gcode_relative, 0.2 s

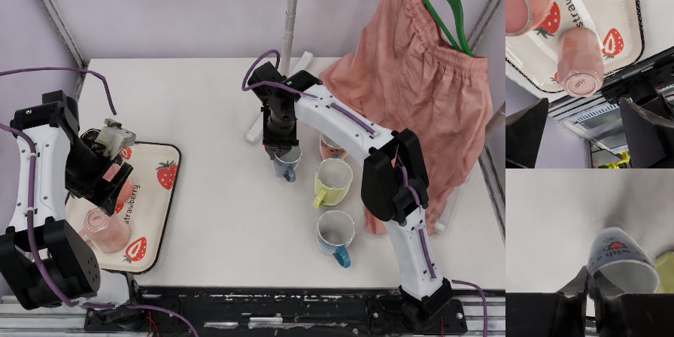R 356 -6 102, 23 11 -97, 0 -99 -11, 7. L 202 370 169, 4 -10 -99, -51 -86 7, 82. Camera -170 17 948, 50 3 -87, 1 -100 -3

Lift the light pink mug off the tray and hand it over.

T1 G91 G1 X0.9 Y0.1 Z-3.1 A-1.9 B0.0 C0.2 S0.0
T2 G91 G1 X-1.7 Y5.1 Z-4.9 A1.6 B0.4 C-0.9 S82.8
